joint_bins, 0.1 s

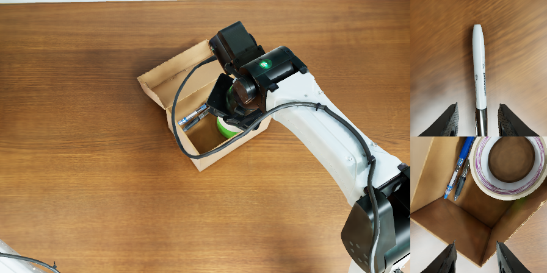R joints 30 109 96 -61 -6 56, 363 -25 167, 18 23 -96, -44 -85 -28, 32. L joints 45 135 114 -67 10 81, 350 561 59, 14 -10 -99, -58 -82 0, 31. Camera 30 33 916, 36 -2 -93, -3 -100 1

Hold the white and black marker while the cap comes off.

128 123 122 129 123 125 94 128 129 127 129 128 127 84
